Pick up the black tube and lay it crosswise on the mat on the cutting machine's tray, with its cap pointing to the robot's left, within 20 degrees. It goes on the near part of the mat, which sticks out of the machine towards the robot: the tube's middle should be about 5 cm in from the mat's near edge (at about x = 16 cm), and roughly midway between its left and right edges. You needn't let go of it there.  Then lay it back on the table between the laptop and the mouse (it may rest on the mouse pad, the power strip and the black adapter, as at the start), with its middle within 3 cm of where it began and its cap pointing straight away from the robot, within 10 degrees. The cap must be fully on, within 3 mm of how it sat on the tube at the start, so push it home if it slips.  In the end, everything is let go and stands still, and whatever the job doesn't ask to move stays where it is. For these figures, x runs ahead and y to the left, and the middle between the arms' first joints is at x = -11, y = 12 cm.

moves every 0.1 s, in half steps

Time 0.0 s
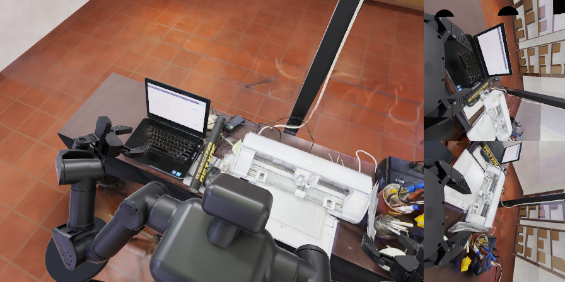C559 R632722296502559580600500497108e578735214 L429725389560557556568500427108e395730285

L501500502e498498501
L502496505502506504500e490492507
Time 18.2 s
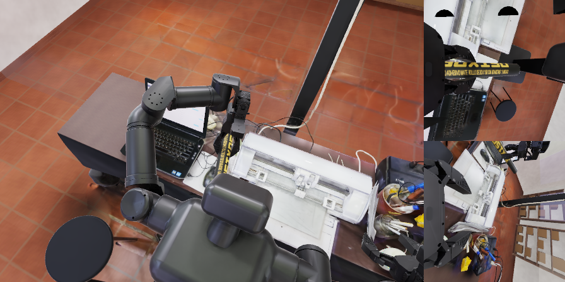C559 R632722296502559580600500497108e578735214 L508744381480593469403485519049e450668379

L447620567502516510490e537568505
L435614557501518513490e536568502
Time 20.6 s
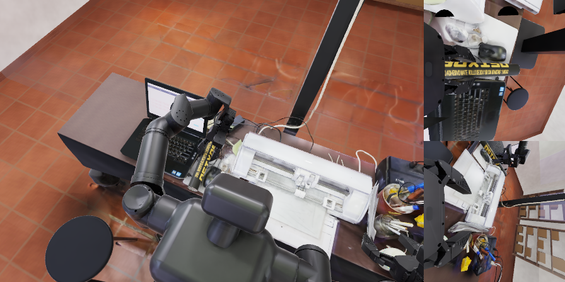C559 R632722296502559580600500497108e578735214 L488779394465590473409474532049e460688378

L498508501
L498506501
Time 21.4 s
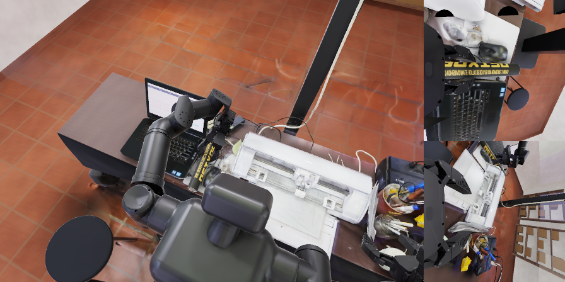C559 R632722296502559580600500497108e578735214 L488781395465590473409474532049e462688378

L500506500
L500508500
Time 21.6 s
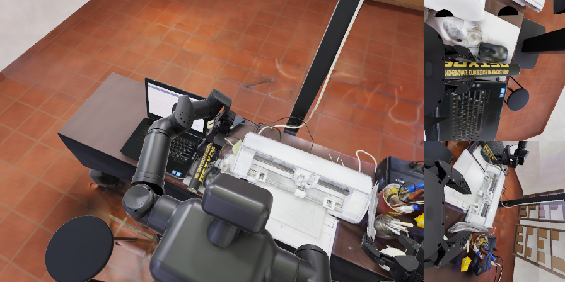C559 R632722296502559580600500497108e578735214 L488782394465590473409474532049e462689378

L500506500
L500506500
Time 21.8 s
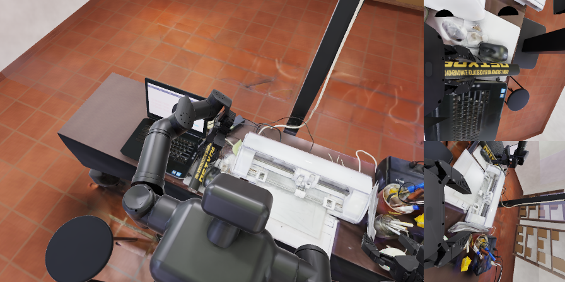C559 R632722296502559580600500497108e578735214 L488783394465590473409474532049e462689377

hold
hold
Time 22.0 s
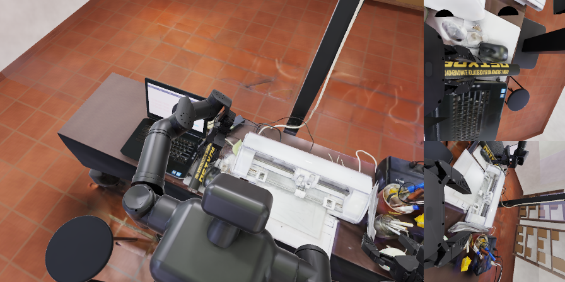C559 R632722296502559580600500497108e578735214 L488783394465590473409474532049e462689377

hold
hold
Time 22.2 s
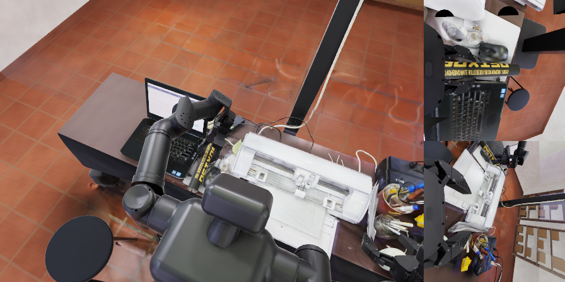C559 R632722296502559580600500497108e578735214 L488783394465590473409474532049e462689377

L500502500500498500514
L500502500500498500513
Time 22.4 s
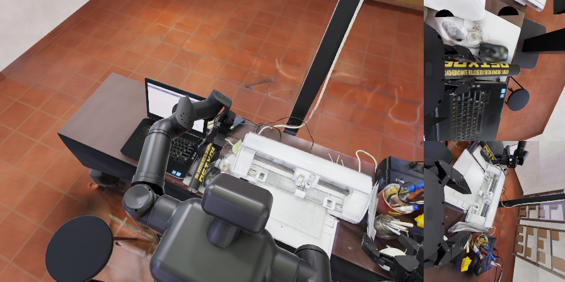C559 R632722296502559580600500497108e578735214 L488783394465590473409474532053e462690377

L500502500500500500511
L500500500500500500505
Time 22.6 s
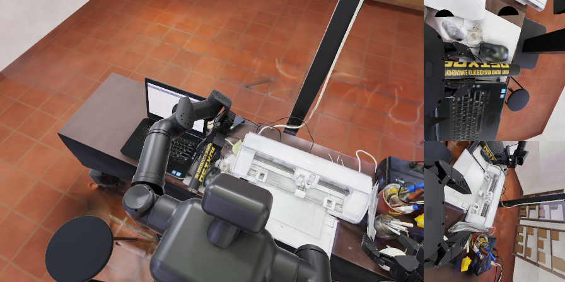C559 R632722296502559580600500497108e578735214 L488783395465590473409474531060e462690377

hold
hold
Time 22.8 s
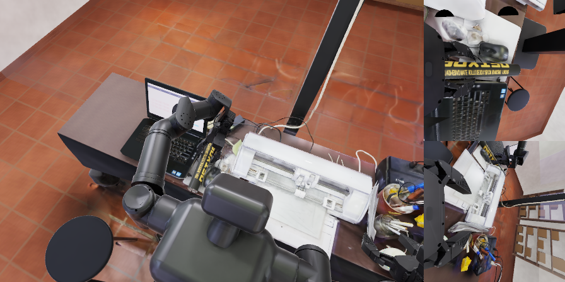C559 R632722296502559580600500497108e578735214 L488783395465590473409474531061e462690377

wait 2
L505480498
L509460496
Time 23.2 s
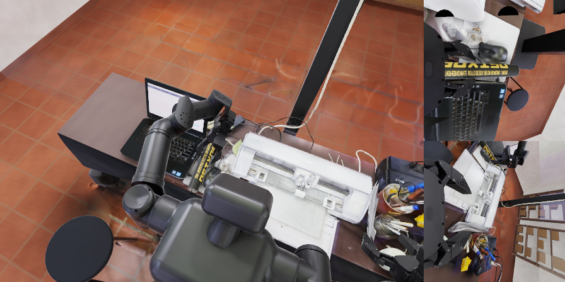C559 R632722296502559580600500497108e578735214 L489781394465590473409474531061e462688378

L512434493501502497500
L512420488505502496500
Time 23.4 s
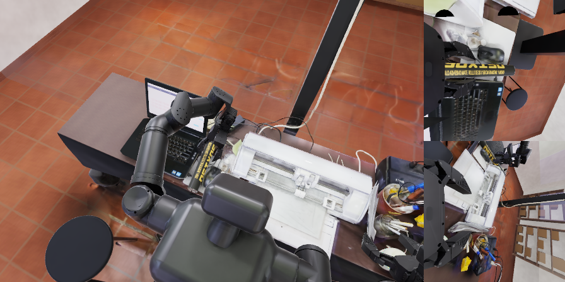C559 R632722296502559580600500497108e578735214 L490774393466590473408475531061e459682379

L504418483512504488500
L495424478519506483500
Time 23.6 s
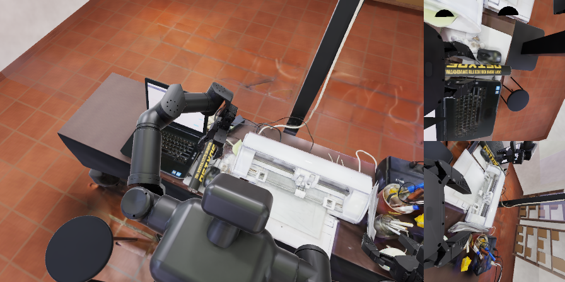C559 R632722296502559580600500497108e578735214 L490767391470593478408477531061e452672379

L487428475522508480500
L490432472521510478500
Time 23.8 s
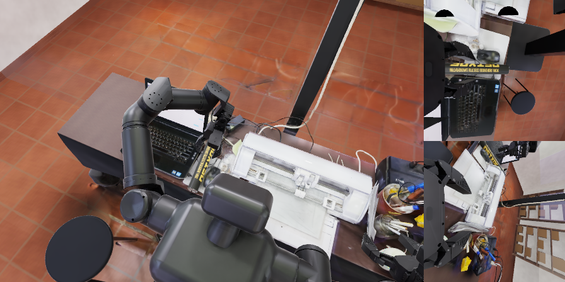C559 R632722296502559580600500497108e578735214 L489760389477596487407482531061e442663377

L489442474518508481500
L492452477515506485500
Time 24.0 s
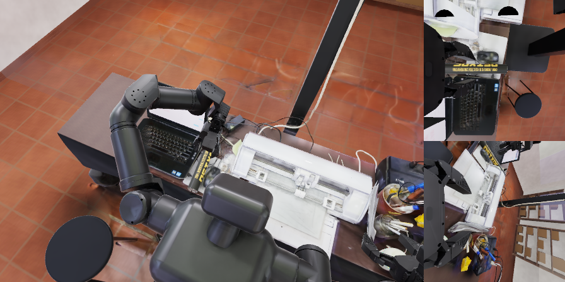C559 R632722296502559580600500497108e578735214 L488755387483598493406486532061e434658375

L496472486509504491500
L498488496
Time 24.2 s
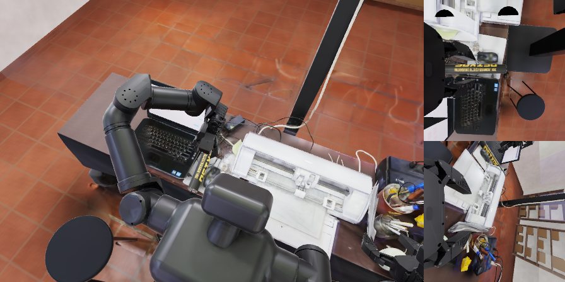C559 R632722296502559580600500497108e578735214 L488753385485599495407487533061e430657374

hold
hold
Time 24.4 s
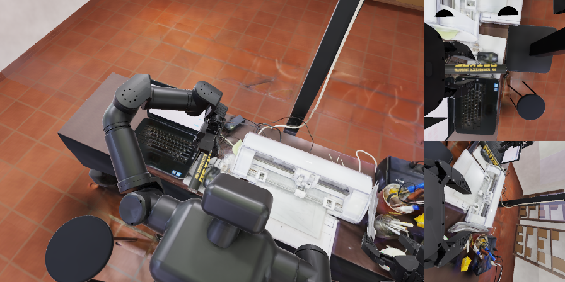C559 R632722296502559580600500497108e578735214 L488753385485599496407487533061e430657374

hold
hold
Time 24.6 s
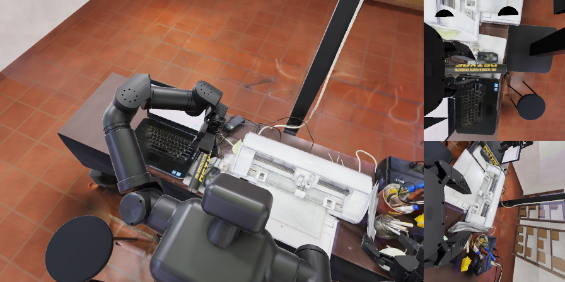C559 R632722296502559580600500497108e578735214 L488752386485599496407487533061e430657374

hold
hold
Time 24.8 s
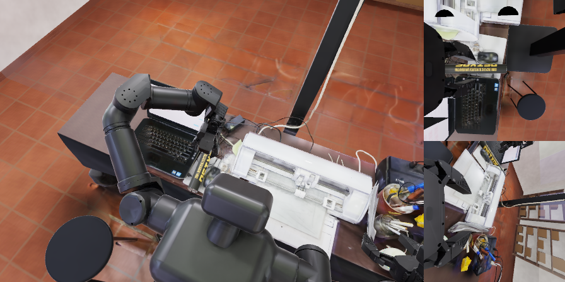C559 R632722296502559580600500497108e578735214 L488752386485599496407487533061e430657374

hold
hold
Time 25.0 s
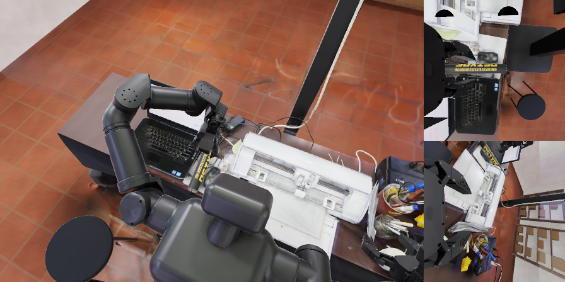C559 R632722296502559580600500497108e578735214 L488752386485599496407487533061e430657373

hold
hold
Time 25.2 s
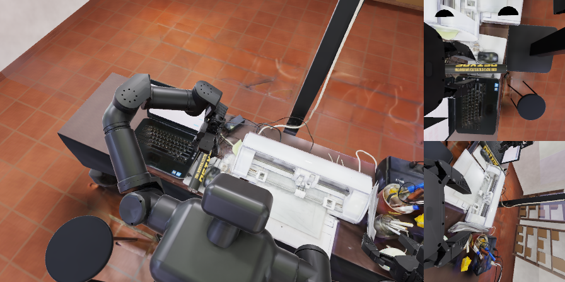C559 R632722296502559580600500497108e578735214 L488752386485599496407487533061e430656373

hold
hold
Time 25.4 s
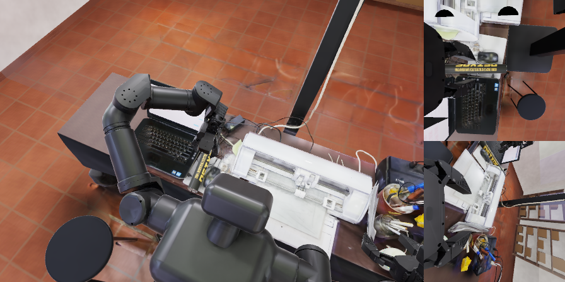C559 R632722296502559580600500497108e578735214 L488752386485599496407487533061e430656373

done
